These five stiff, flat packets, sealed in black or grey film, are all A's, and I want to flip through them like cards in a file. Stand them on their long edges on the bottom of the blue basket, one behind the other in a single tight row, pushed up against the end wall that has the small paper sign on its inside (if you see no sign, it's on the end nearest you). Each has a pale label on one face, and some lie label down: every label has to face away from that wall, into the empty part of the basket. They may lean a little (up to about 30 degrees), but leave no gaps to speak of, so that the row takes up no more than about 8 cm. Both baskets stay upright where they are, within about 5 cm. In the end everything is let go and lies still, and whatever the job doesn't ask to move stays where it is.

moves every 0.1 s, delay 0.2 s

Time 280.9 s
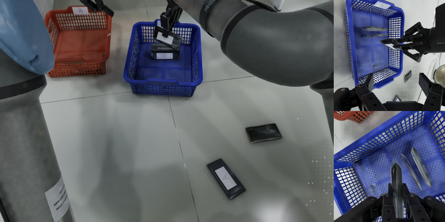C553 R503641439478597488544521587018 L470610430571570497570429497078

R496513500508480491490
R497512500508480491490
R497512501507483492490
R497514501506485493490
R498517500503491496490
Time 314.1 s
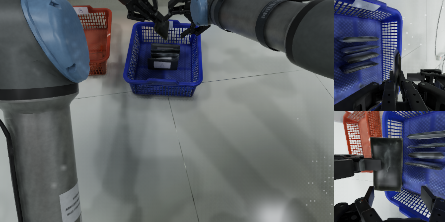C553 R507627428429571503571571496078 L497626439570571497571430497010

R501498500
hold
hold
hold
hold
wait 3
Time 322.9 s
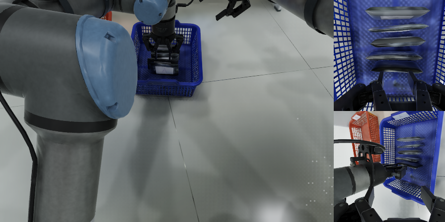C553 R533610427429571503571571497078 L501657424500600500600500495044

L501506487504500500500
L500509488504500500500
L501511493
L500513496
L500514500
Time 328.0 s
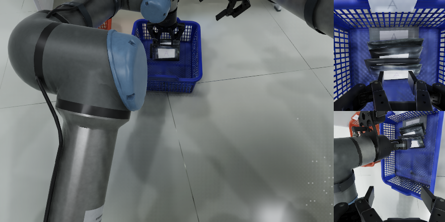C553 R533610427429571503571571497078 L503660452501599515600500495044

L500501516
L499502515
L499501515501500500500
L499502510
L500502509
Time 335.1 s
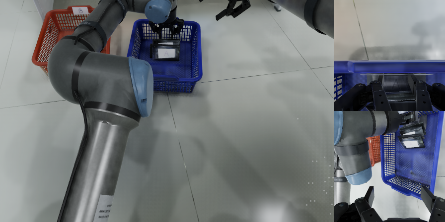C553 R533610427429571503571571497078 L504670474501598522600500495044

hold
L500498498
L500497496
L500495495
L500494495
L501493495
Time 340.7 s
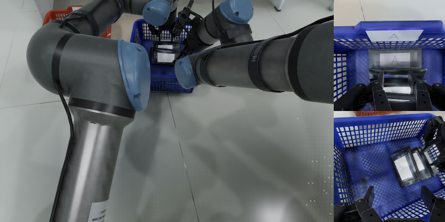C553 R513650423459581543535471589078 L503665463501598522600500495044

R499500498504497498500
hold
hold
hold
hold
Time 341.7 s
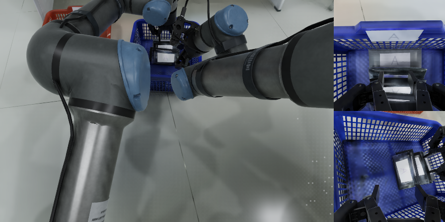C553 R512652423461579547526460588062 L503665463501598522600500495044

R494513508500500500464
R493513508500500500480
R493513508500500500494
R493513509
R494513508
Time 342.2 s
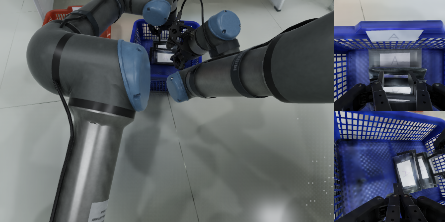C553 R509658426460579547526460588001 L503665463501598522600500495044

R494514508
R494513508
R495509506
R496508505
R496508505
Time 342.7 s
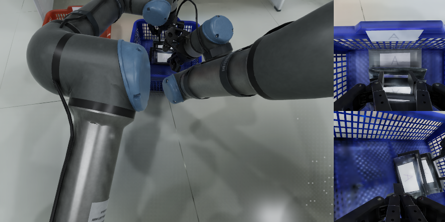C553 R506663429460579547526460588001 L503665463501598522600500495044

R496509505
R496508505
R496508505
R496508505
R497507504
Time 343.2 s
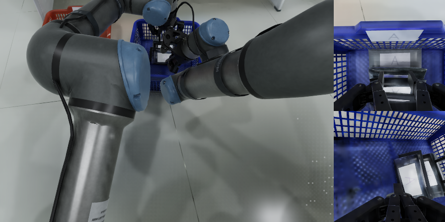C553 R504666431460579547526460588001 L503665463501598522600500495044

R497506503
R497505504
R497505503
R498504503
R499504502
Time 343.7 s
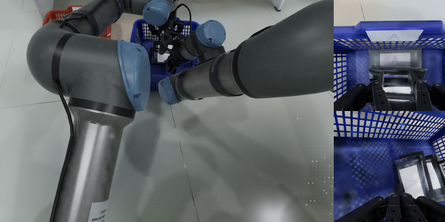C553 R503669433460579547526460588001 L503665463501598522600500495044

R499504503
R498505503
R498504503
R499503501
R499503501
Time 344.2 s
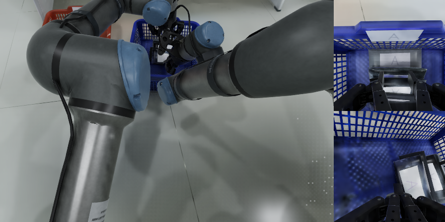C553 R502670434460579547526460588001 L503665463501598522600500495044

R499503501
R499504502
R499503502
R499503502
R499503502
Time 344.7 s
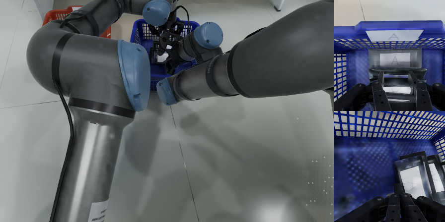C553 R502671434460579547526460588001 L503665463501598522600500495044

R499503502
R499504502
R499504502
R498503502
R498503502
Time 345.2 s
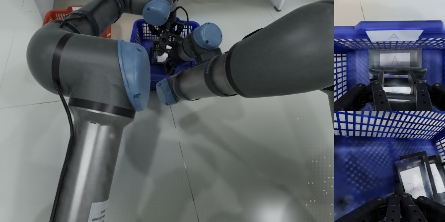C553 R501672435460579547526460588001 L503665463501598522600500495044

R499502501
R500502501
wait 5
R500501500 L500499503
R500502500 L500497506
L501497509
L500500509
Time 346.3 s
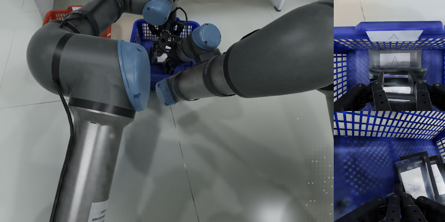C553 R501673435460579547526460588001 L503664464501598522600500495044

L500502511
L500503511
L500504508
L499503507
L499504507
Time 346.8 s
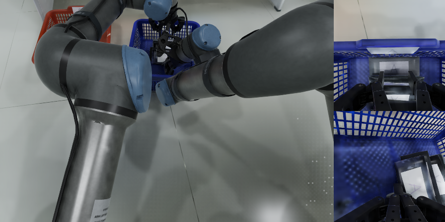C553 R501673435460579547526460588001 L504663468501598522600500495044

L499503507
L499505506
L499506506
L499507506
L499507504
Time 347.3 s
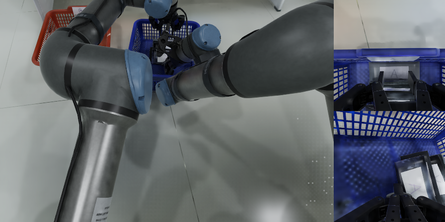C553 R501673435460579547526460588001 L504663471501598522600500495044

L499507503
L499508502
L500507502
L499507501
L499507501
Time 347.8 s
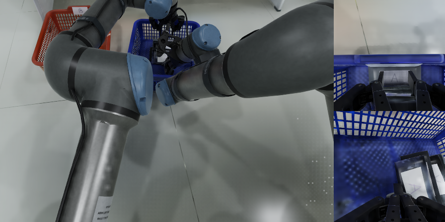C553 R501673435460579547526460588001 L504665472501598522600500495044

L499507501
L499506501
L499506501
L499505500
L499506501
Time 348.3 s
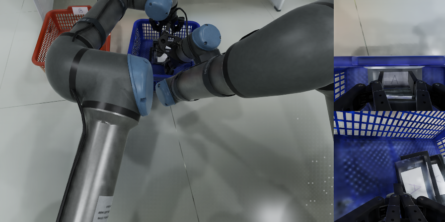C553 R501673435460579547526460588001 L504667473501598522600500495044

L499506501
L499506501
L499505500
L500506500
L500507500
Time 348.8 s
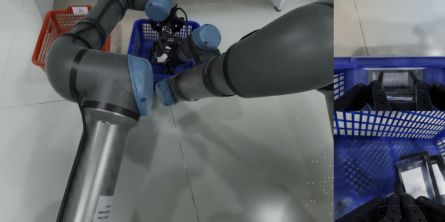C553 R501673435460579547526460588001 L504667473501598522600500495044

L500507501
L499506501
L499505501
L499505500
L499504500
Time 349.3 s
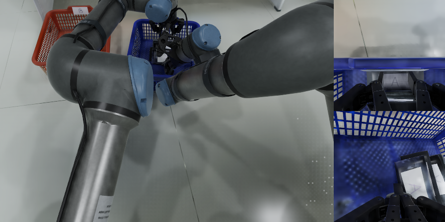C553 R501673435460579547526460588001 L504669473501598522600500495044

L499504500
L499503500
L499503500
L500503500
L500502500
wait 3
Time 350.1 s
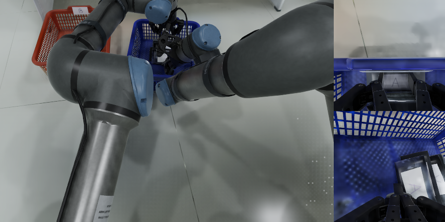C553 R501673435460579547526460588001 L504670473501598522600500495044

L500500498
L500500495499500500500
L500500492498500500500
L500497492
L500497492498500500500
L500496493498500500500
L500495493
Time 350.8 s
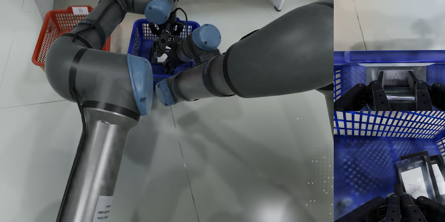C553 R501673435460579547526460588001 L504671471501598520600500495044

L500495493498500500500
L500493493
L500493493497500500500
L500495492
L501494493498500500500
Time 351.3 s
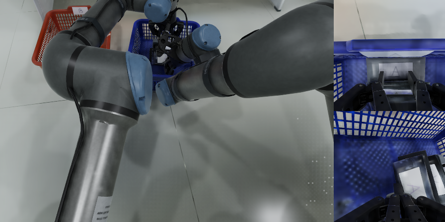C553 R501673435460579547526460588001 L503670468501599516600500495044

L500497493498500500500
L500494493497500500500
L501493493
L500492493498500500500
L500493493498500500500
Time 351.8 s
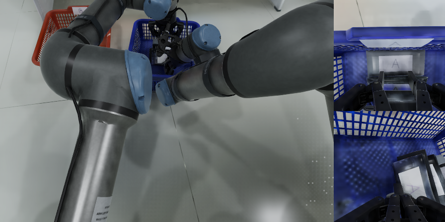C553 R501673435460579547526460588001 L503669465500599512600500495044

L500494493
L501494496
L500495496499500500500
L501496496
L501496496498500500500
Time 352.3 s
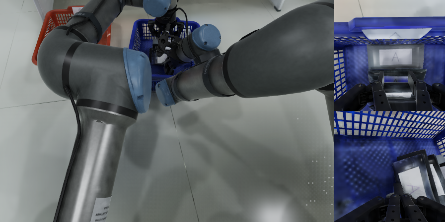C553 R501673435460579547526460588001 L503667462500600509600500495044

L500497496
L501496496498500500500
L500499495
L501496497
L500500497
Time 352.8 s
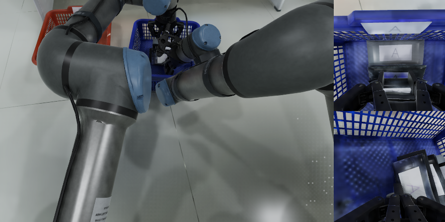C553 R501673435460579547526460588001 L503666460500600506600500495044

L501496498
L501496498
L501497497499500500500
L501497497
L501497497
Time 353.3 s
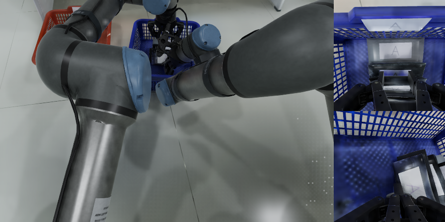C553 R501673435460579547526460588001 L503666459500600506600500495044

L500500497
L501498497
L501496497499500500500
L501496497
L501497497
